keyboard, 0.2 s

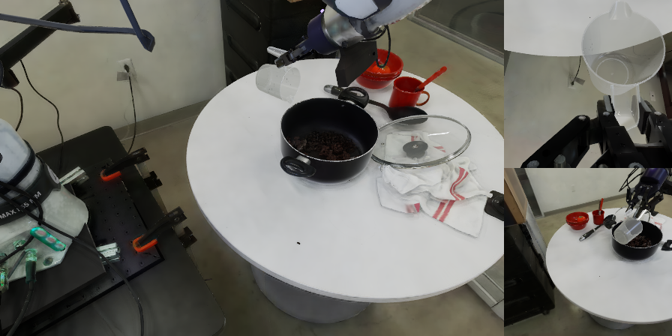R 61 383 675, -57 67 47, -64 0 -76, 25. Camera 646, -2 75 67, 100 3 0

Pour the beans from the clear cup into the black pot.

> a20 f7 w8 k6 l6 x25
